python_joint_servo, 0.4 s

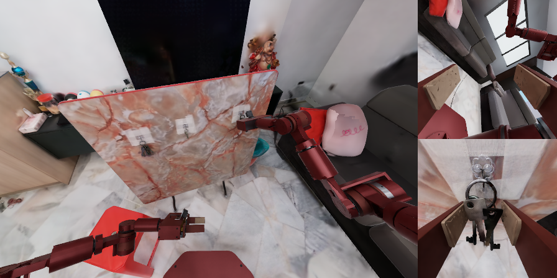R joints -30 80 65 -75 21 58 6, 791 -190 468, 76 24 -60, 30 -95 0, 39. L joints 48 66 -6 -74 8 -40 -93, 336 26 349, 0 -100 0, -50 0 87, 69. Base. Camera 226 0 975, 65 -1 -76, -1 -100 0
right.servo_j([-0.523, 1.392, 1.126, -1.312, 0.359, 1.010, 0.107])
right.gripper.move(0.039)
left.servo_j([0.841, 1.159, -0.104, -1.286, 0.139, -0.705, -1.626])
left.gripper.move(0.069)
base.move(0.000, 0.000, 0.000)

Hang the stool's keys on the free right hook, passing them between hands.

right.servo_j([-0.519, 1.398, 1.126, -1.293, 0.358, 0.998, 0.101])
right.gripper.move(0.024)
left.gripper.move(0.067)
base.move(0.000, 0.000, -0.001)
